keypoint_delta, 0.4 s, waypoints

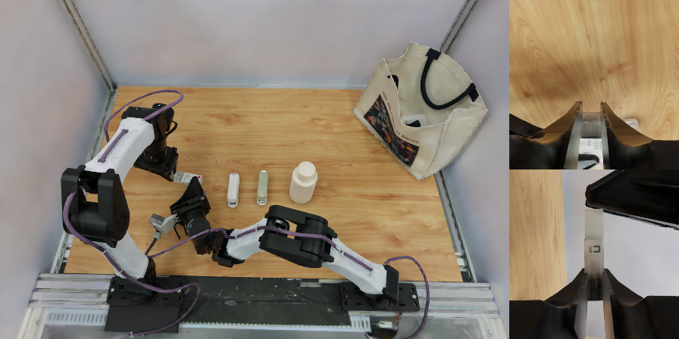R -176 855 455, -43 2 90, -2 -100 1, 15. L -248 850 480, -20 98 4, 22 1 98, 18. Camera 970, -1 86 50, 100 1 0

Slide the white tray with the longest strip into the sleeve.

R500500500501495500501504500 L511500498499500494501499503
